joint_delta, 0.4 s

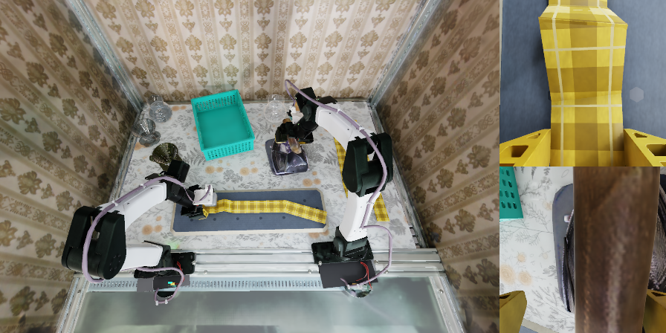R joints 10 111 92 -56 -17 11, 407 -170 108, 18 33 -93, 9 -95 -31, 76. L joints -20 78 37 -40 28 74, 187 165 32, -3 -49 -87, -100 4 1, 44. Camera -124 1 852, 50 -1 -87, -7 -100 -3

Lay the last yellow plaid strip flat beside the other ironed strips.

R498502498473505504501 L500500500500500500456
